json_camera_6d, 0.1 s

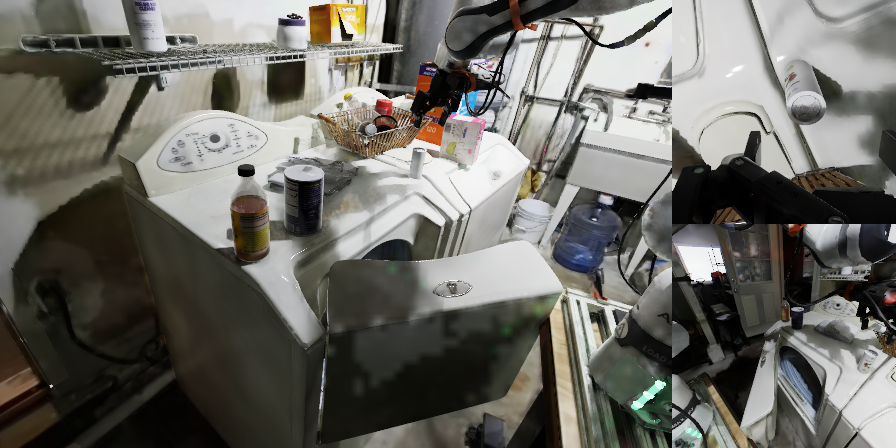R 264 -278 998, -15 73 67, -89 19 -41, 83. Camera 427, 7 -85 -52
{"arm": {"position": [0.264, -0.278, 0.998], "rotation": [0.430, 0.656, -0.620, -0.890, 0.191, -0.414], "gripper": 0.083}}

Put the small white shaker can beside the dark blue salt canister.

{"arm": {"position": [0.262, -0.262, 1.011], "rotation": [0.430, 0.657, -0.620, -0.890, 0.192, -0.414], "gripper": 0.068}}
